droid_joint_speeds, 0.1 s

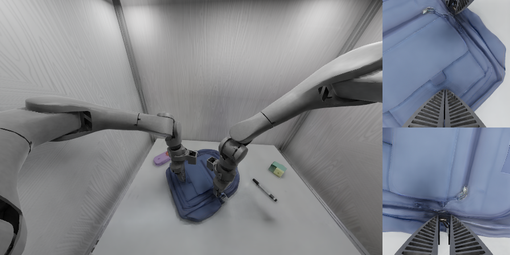R joints 64 -31 -144 -124 142 -27 -36, 332 -119 58, 2 1 -100, 61 -80 0, 18. L joints -39 41 108 -117 -37 58 -47, 391 70 85, -10 -12 -99, -98 17 8, 0. Base. Camera 44 26 675, 83 0 -55, -1 -100 0

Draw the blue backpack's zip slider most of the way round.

[0.08, -0.10, -0.08, 0.00, -0.20, -0.13, 0.12, 0.85, 0.00, 0.00, 0.00, 0.00, 0.00, 0.00, 0.00, 1.00, 0.000, 0.000, 0.00]
